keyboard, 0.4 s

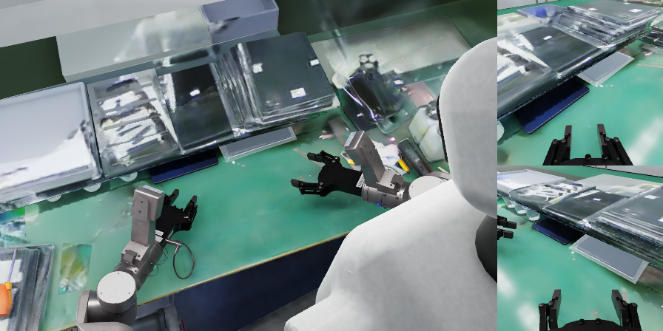R 122 775 464, -80 36 47, 51 0 86, 69. L -136 790 402, 34 33 88, 93 1 -36, 34. Camera 846, 0 85 52, 100 0 0

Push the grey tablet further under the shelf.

L> d4 r15 s24 q7 z36
